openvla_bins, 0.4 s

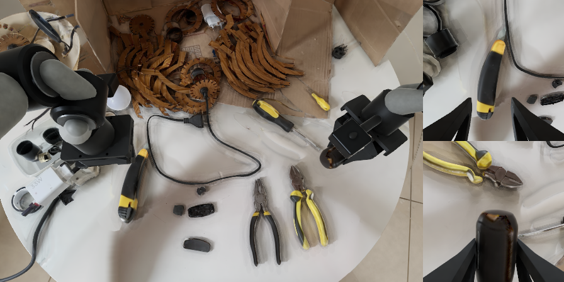R 236 19 575, -33 56 76, -57 -76 31, 37. L -156 29 542, 13 39 91, 99 -8 -11, 39. Camera 603, -1 -39 -92

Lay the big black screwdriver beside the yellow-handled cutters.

134 143 122 128 113 93 0 128 128 128 128 128 128 112
